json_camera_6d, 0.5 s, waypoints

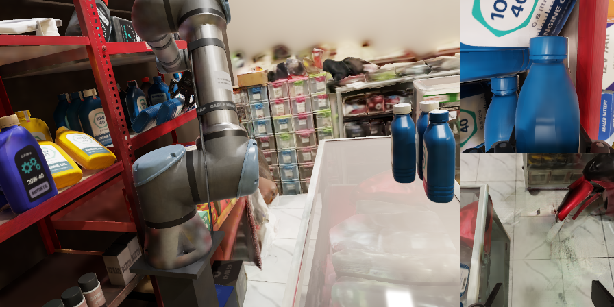R 729 -334 657, 32 69 65, 93 -7 -37, 87. L -227 -199 1378, -49 78 40, 82 56 -10, 55. Camera 391, -16 -95 -28
{"right": {"position": [0.729, -0.334, 0.657], "rotation": [0.209, -0.717, 0.665, 0.926, -0.075, -0.371], "gripper": 0.087}, "left": {"position": [-0.227, -0.199, 1.378], "rotation": [0.298, -0.280, 0.913, 0.820, 0.564, -0.095], "gripper": 0.055}}

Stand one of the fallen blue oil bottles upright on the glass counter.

{"right": {"position": [0.729, -0.334, 0.657], "rotation": [0.209, -0.717, 0.665, 0.926, -0.075, -0.371], "gripper": 0.087}, "left": {"position": [-0.178, -0.264, 1.333], "rotation": [0.301, -0.464, 0.833, 0.869, 0.493, -0.040], "gripper": 0.015}}
